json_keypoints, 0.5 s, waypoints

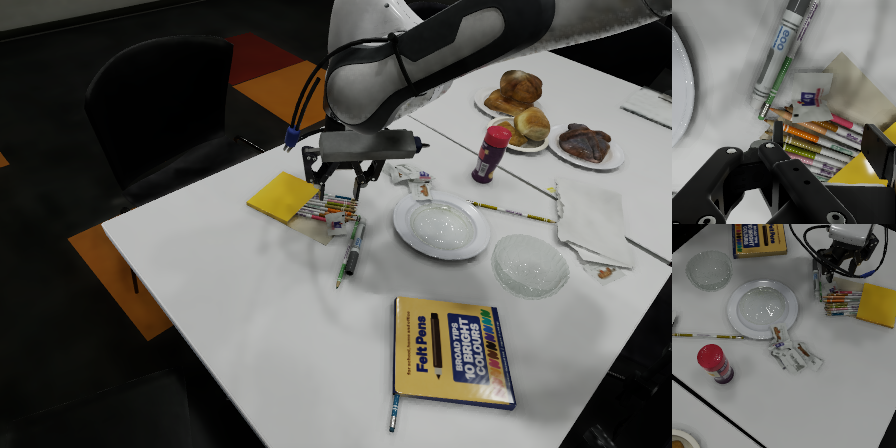R 709 148 77, 1 2 -100, 46 89 2, 60. Camera 258 536 591, 54 -46 -70, -59 -80 8
{"arm": {"points": [708.5, 145.6, 197.1, 691.0, 112.4, 76.3, 727.6, 183.8, 78.0]}}

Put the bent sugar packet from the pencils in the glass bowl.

{"arm": {"points": [711.2, 145.6, 198.0, 691.6, 110.2, 78.1, 728.8, 181.7, 78.0]}}
